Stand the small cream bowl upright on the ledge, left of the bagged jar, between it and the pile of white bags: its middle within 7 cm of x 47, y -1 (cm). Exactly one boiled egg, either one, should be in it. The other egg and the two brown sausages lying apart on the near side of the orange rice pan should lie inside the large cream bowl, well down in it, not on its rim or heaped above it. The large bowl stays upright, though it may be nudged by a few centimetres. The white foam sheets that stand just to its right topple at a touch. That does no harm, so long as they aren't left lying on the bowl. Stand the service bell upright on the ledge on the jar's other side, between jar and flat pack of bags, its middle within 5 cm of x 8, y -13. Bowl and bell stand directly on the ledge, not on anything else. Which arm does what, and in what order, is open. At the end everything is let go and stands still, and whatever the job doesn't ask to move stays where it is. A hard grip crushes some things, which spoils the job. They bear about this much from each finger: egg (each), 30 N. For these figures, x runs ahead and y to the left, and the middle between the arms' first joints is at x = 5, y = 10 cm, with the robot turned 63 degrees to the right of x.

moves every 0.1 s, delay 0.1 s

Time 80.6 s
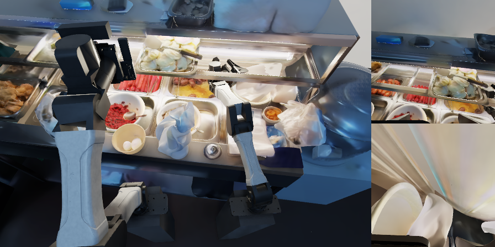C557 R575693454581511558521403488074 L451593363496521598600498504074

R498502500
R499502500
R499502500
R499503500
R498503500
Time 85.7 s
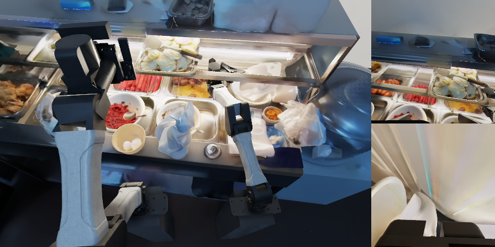C557 R574686453582501557501400500000 L451593363496521598600498504074

R496500501501497499500
R497499501
R499496501
R502493501
R503493500
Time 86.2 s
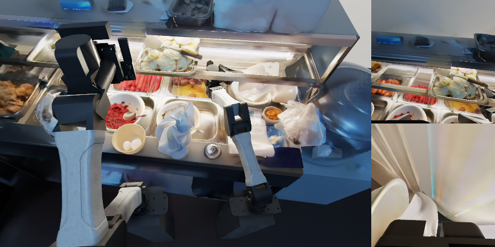C557 R571688453580500560500400501000 L451593363496521598600498504074

R503493500
R503493500
R503493500
R503493499
R501488498503500501514
R498484496506500502506
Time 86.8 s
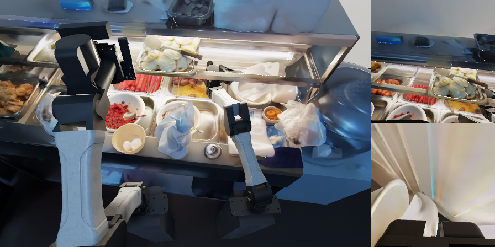C557 R571688453580500560500400501000 L451593363496521598600498504074

R491487493507500503508
R485495490507500504500
R479501489510499506518
R474502488513498507510
R472500489518497510523
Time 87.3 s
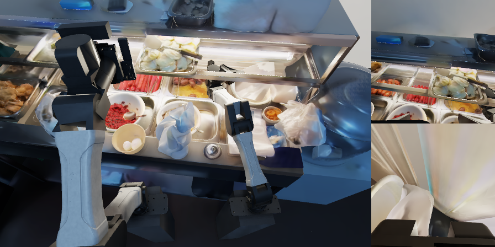C557 R572687450581500559502400498016 L451593363496521598600498504074

R471498491521496512514
R476496494524496514524
R482495495526496515512
R489499498526497516522
R492502501524497516511
